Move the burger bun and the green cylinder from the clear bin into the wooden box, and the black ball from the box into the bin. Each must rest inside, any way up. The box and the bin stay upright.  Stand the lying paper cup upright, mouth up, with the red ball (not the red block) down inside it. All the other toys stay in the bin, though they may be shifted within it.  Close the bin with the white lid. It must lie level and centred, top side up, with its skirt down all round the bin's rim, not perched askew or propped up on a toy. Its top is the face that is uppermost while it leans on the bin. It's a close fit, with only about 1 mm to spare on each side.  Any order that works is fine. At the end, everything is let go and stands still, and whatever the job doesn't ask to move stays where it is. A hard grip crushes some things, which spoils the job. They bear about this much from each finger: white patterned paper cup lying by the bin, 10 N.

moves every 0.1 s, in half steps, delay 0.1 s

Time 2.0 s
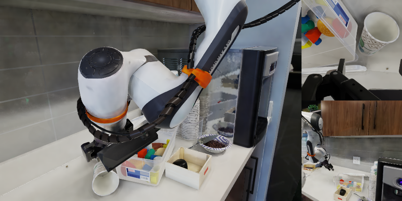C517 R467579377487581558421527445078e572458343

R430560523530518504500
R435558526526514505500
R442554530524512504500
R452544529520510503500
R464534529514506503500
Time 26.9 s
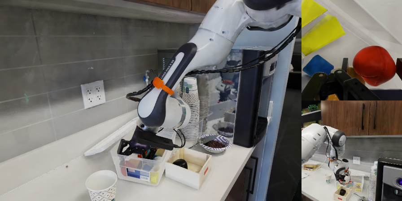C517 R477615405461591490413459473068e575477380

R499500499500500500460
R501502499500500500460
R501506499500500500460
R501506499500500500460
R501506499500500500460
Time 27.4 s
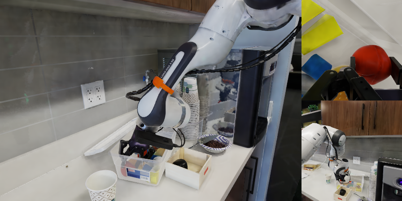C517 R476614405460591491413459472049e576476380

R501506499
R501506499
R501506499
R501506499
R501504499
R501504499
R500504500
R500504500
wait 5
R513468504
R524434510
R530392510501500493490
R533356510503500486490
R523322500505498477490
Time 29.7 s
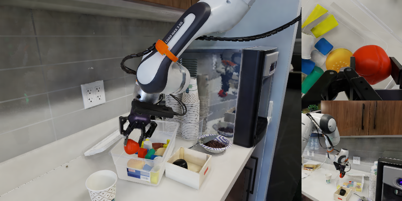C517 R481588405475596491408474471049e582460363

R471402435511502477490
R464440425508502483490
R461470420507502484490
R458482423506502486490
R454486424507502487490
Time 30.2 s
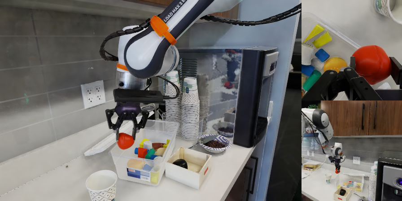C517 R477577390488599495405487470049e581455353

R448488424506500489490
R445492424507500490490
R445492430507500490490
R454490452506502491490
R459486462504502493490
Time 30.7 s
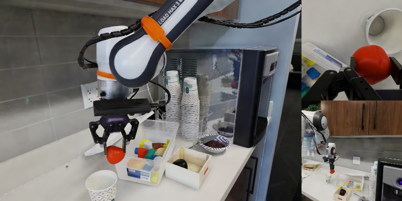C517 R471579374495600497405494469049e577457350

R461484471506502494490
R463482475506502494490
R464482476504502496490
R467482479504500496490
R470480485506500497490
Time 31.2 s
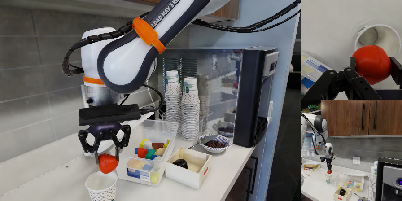C517 R468580366499600497405498470049e573459349

R472480489506500497490
R473480488506502497490
R473480488
R473480488
R476478493
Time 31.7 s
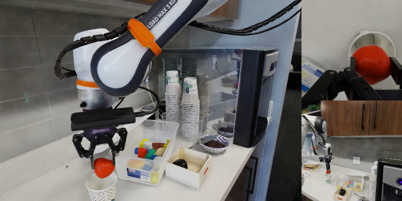C517 R466581363500600498405499470049e571460348

R479476499
R482476504
R482476507
R484478504
R489486500
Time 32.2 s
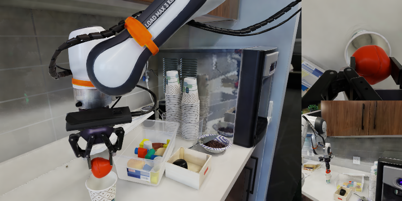C517 R464580362500600499405500470049e570460348

R494494500
hold
R501504501
R501504501
hold
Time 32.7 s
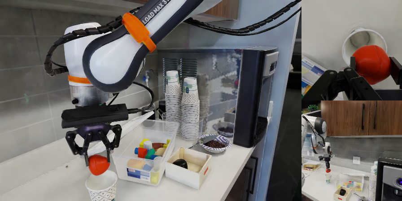C517 R463578363501600500405501470049e570461347

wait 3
R500514506
R500528508
R500544508
R499554507
R496544504
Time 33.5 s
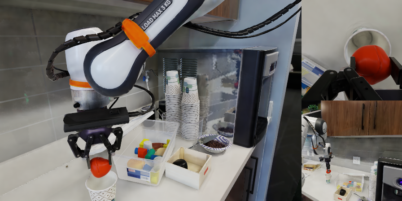C517 R464582364502600500405502470049e569462348

R496542501
R496536499
R496532499
R496524499
R496520499
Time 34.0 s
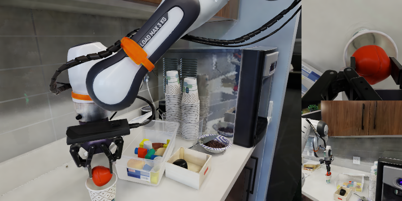C517 R463589364502600499405502470049e566465350

R497520500
R497520500
R497522500
R499524499
R497520497
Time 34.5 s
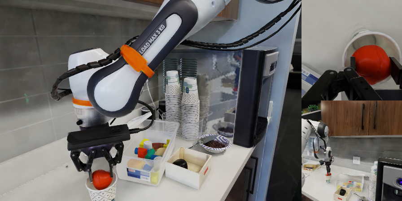C517 R463592364502600499405502470049e564466350

R497514497
R499508499
hold
hold
hold
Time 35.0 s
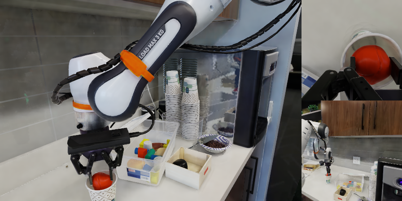C517 R463594364502600499405501470049e563467351

hold
R504502499
R504500499
hold
R503496500
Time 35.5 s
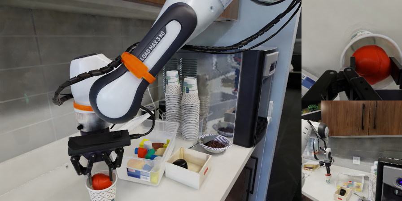C517 R463595364501600500405500470049e563467350

R501496501
R501496501
R501496501
R501496501
R501496499
R501496499
R501496499
R503496500
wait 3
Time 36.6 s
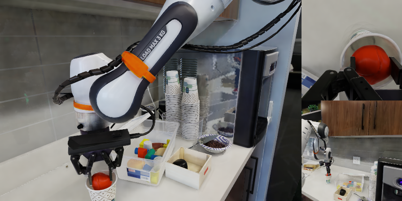C517 R463594364500600500405500470049e564466350

hold
hold
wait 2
R500500500500500500514
R500500500500500500509
R500500500500500500509
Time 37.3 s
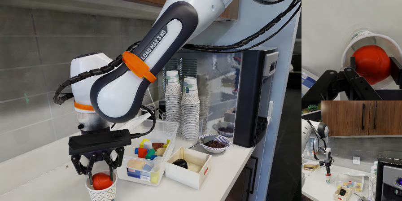C517 R463594364500600500405500470051e564466350

hold
hold
hold
hold
hold
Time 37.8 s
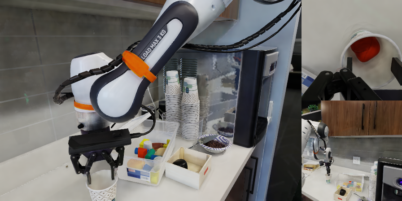C517 R463594364500600500405500470058e564466350

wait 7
R499472499
R499442501
R512436525500492500500
R526440551499482499500
R536458563497476497500
R546480576496472499500
R550494577494468497500
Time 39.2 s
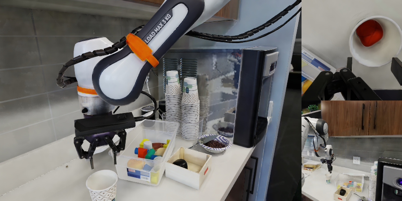C517 R465585371500600503407501464058e568462350

R550500577493466499500
R537500553493472499500
R535500553493472501500
R535498556493470501500
R537498565493468501500
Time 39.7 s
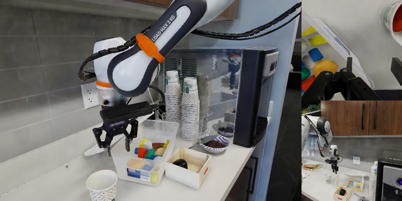C517 R473585386502600503414503449058e572461354

R529496553494474503500
R530498558494472503500
R530498560494470503500
R535498570494466503500
R526498556494472503500
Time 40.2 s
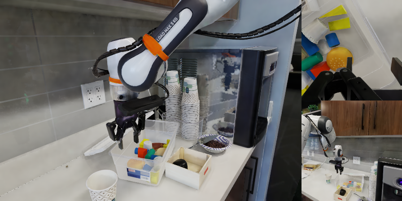C517 R480586399503600503424504436058e575461358

R528498561493472504500
R528500563493470504500
R530500572493468504500
R523500559494474503500
R522502563496472504500
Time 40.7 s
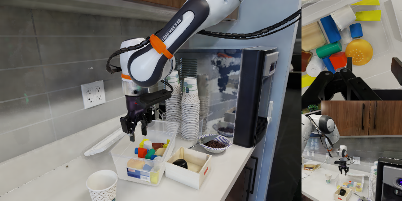C517 R488586413503600502435503424058e578461362

R519506566496470504500
R522508578494468503500
R512510565494474503500
R506536557493480504500
R499560544493484504500
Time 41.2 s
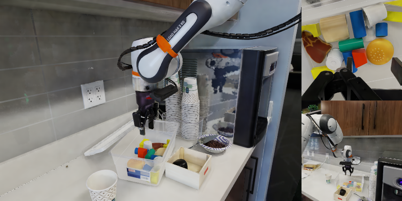C517 R495586425503600503447504415058e581462366

R495574537493486504500
R488562530496488504500
R485558527497490506500
R483550523497492506500
R483546523499494504500
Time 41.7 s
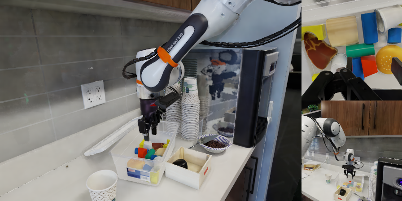C517 R498595428503600501451502413058e579466371

R485542521499494504500
R485538521499494504500
R483534520500494503500
R483532520501496504500
R483530520501496504500
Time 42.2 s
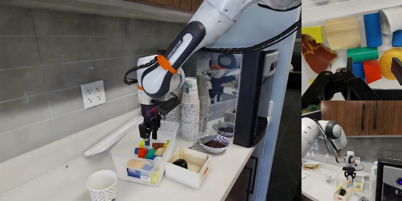C517 R498601429502600500452501412058e578468373

R483530520
R483526517
R483522517
R482516516
R482514516
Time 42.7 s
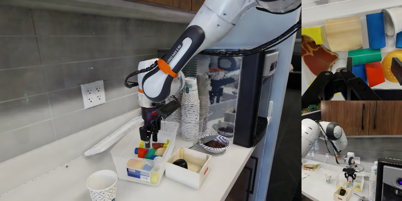C517 R499604430502600500452501412058e577470374

R482512516
R482512516
R485512513
R489510509
R493506504
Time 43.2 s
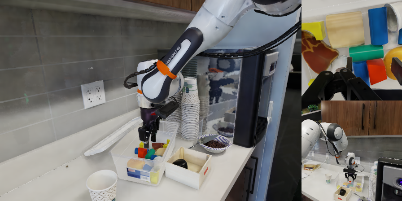C517 R497605431501600501453501412058e576471375

hold
hold
R501494499
R503496497
R504496496
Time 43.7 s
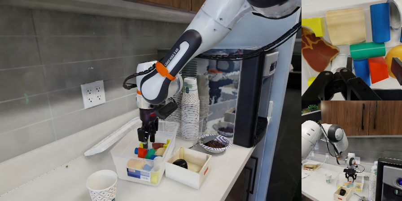C517 R496606432501600501453501412058e576472376

R504496496
R504496496
R504496496
R504496496
R504496496
R504496496
R504496496
R504496496
R504496496
R504498496
R503498497
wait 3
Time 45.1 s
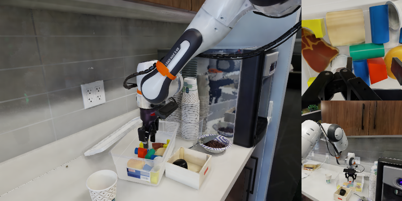C517 R496605432501600501454501411058e576472375

hold
R497516503500506500514
R493532504500510500514
R493544504500510500512
R492554506500508500500
R490548510500506500500
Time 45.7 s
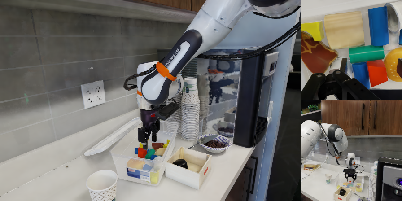C517 R497607431501600500452500412072e576472376

R489548511
R486546514
R483542514503506503500
R482536516503504503500
R482534516
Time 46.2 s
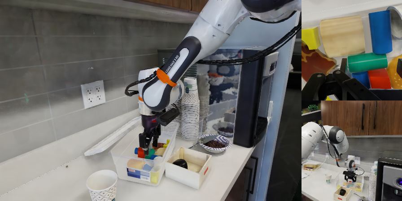C517 R498612430501600499451499413072e574475378

R482534516
R483536517
R483538517
R483536517
R482530519
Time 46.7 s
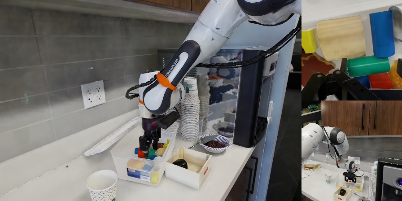C517 R498615430501600498451499413072e574476379

R482524519
R482520519
R483518517
R483518517
R485518513
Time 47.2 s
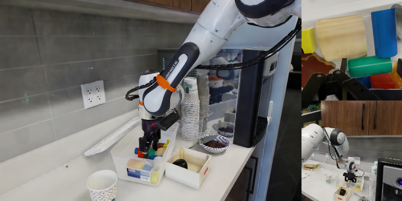C517 R497617431500600499451499413072e573478379

R489514509
R494510506
R499502504
hold
R503494500
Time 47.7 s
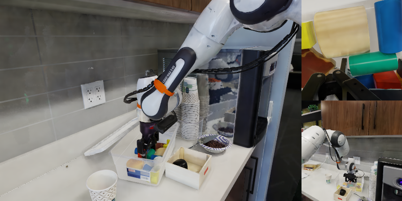C517 R495620432500600500450500414072e571480380

R503494497
R504496496
R504496496
R504496496
R504496496
R504496496
R504496496
R504496496
R504496496
R504496496
R504496496
R503496497
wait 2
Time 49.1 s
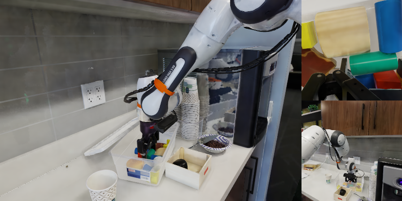C517 R496619432500600500450500414072e571480380

hold
hold
hold
R500502500500502500460
R500502500500502500460
R500502500500500500460
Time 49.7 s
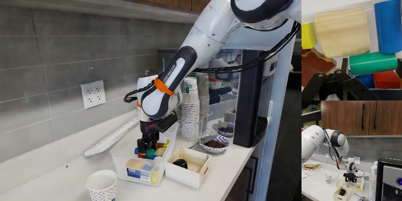C517 R496619432500600500450500414067e571480379

R500502500500500500460
R500502500500500500460
R500502500500500500460
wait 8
R501484499
R501466499
R508430494
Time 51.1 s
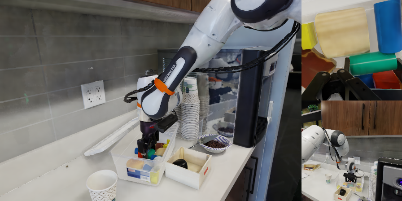C517 R496619432500600500449500414064e572479379

R513396490
R535370476499504499490
R552356461499506499490
R569354447497508500490
R579356437497508500490
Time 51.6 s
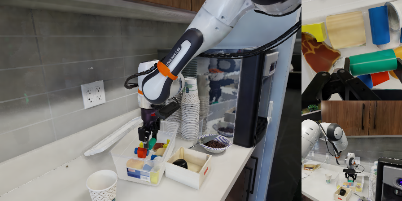C517 R498603431501600502448502414064e577469373

R594372427497512500490
R604386420497514500490
R605422418497514500490
R602450421496516501490
R593472425497516503490
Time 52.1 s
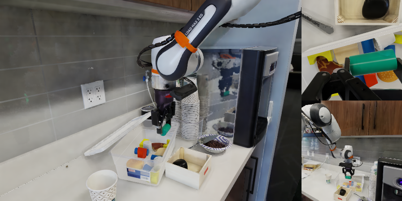C517 R514584421502600501442502418064e590454358

R584496431499516504490
R576512440500514506490
R564518448500514506490
R557530456500512506490
R546534464503510506490
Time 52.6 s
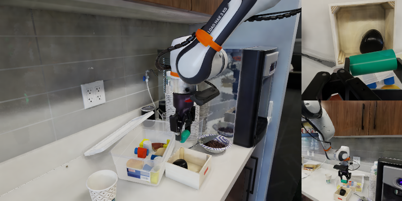C517 R530586408503600499436501423064e597448348

R539536471503508506490
R522522483503506506490
R517516491503504506490
R511512497503504506490
R508512500503504506490
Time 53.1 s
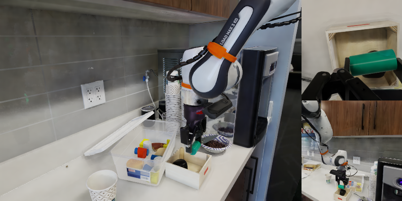C517 R537594402503600499434501425064e598447347

R507512501503504506490
R506510503503504506490
R503510506
R501510507
R499510507
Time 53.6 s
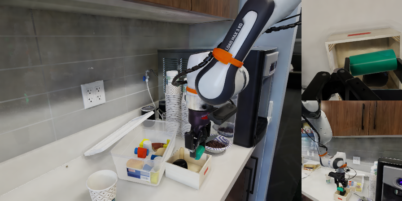C517 R540597400502600500433501426064e598447347

R499510507
R496508510
R493504513
R490500516
R489498517
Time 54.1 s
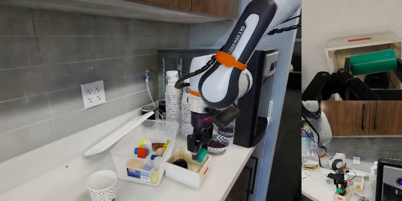C517 R542599399502600500433501426064e598448347

R487498516
R487498516
R489500514
R490500510
R492500509
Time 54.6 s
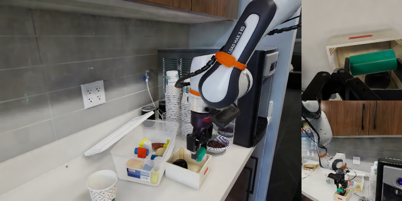C517 R541599400501600501433501426064e598448347

R493500504
R496500501
hold
hold
hold
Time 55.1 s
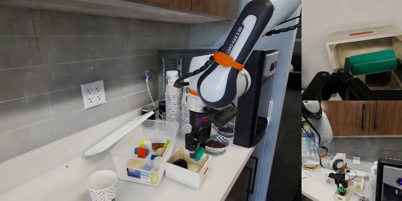C517 R540599401500600501432501426064e598448349

hold
R503516497499492499490
R507532499499484499490
R507548499499484499490
R504560501500488500490
R503550503500492500490
R501548504501494499490
R499542504501494499490
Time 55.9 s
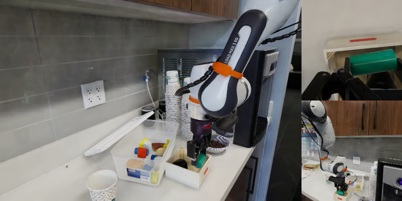C517 R541606400500600499436500424064e594451354

R496538504
R494528503
R494526500
R494522500
R494522500
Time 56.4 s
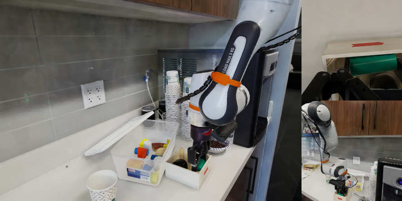C517 R542612401501600499437499422064e591454359

R494522500
R494522500
R494522500
R494516497
R494510497
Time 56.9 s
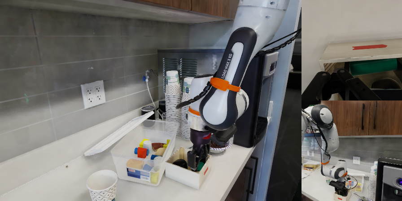C517 R542616401501600499437499422064e589456362

R494504497
R496500499
R496500499
hold
hold
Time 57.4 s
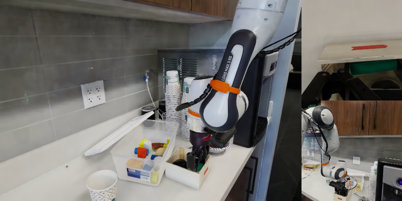C517 R541617401501600499437500422064e588456362

hold
hold
hold
hold
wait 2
R500500500500500500514
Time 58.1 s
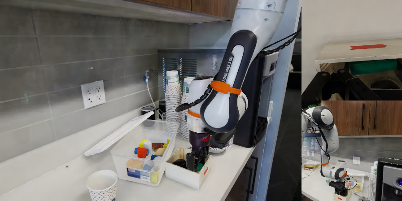C517 R541617401501600500437501422064e588456362

hold
hold
hold
R500500500500500500490
R501500501500500500490
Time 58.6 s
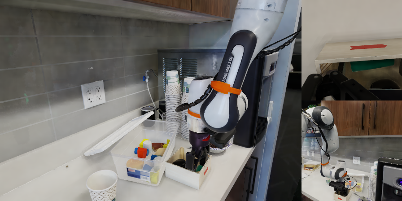C517 R541617401501600500437501422077e588456362

R503500500500500500491
R503500500
R500500500
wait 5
R501484499
R501470499
R494446503497500503500
R487424504497500506500
R475426512496500510500
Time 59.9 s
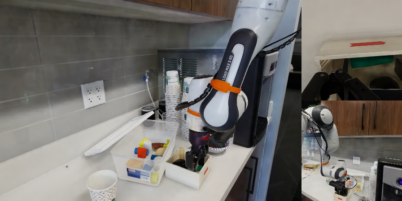C517 R540615401500600500437500422067e589456362

R469436517494500511500
R466454517493500513500
R476472510493500510500
R477482509492498509500
R479486507493498507500
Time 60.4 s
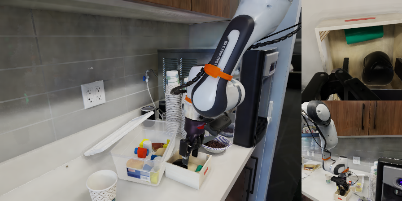C517 R534607404492600500436495424067e593453358

R476486507493498507500
R476488507493498507500
R476492507493498507500
R477494506490498507500
R477496506490498507500
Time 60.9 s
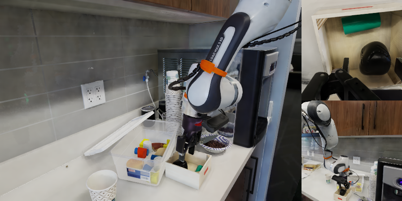C517 R531605406488599499436492424067e593453359

R479496504492498506500
R484498502493498504500
R487498499494498503500
R490498496493498501500
R491498497494498503500
